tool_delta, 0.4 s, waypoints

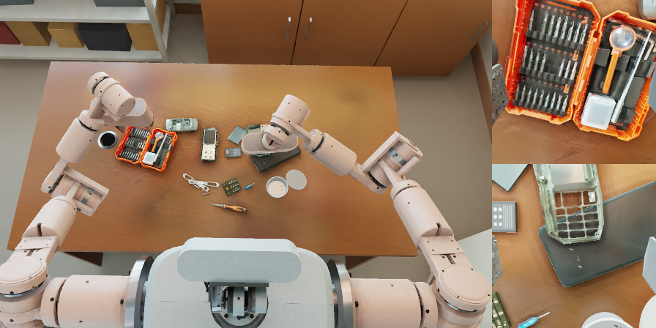R 64 1137 506, -4 95 32, 100 1 9, 82. L -340 1125 566, 1 99 13, 100 -1 -3, 81. Camera 1246, 1 93 37, 100 -1 0

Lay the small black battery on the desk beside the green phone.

R496519494500500500501 L500500500500500500501
